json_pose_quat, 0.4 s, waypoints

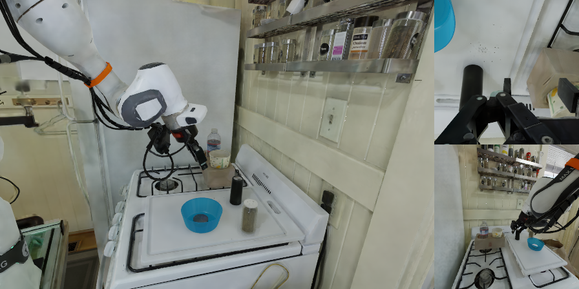R 531 86 195, 45 6 -89, 3 100 9, 56. Camera 245 -545 504, 45 83 -33, 88 -47 4
{"arm": {"position": [0.531, 0.086, 0.195], "rotation": [0.228, 0.026, 0.972, 0.039], "gripper": 0.056}}

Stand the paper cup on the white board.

{"arm": {"position": [0.587, 0.162, 0.200], "rotation": [0.338, -0.127, 0.931, 0.046], "gripper": 0.082}}
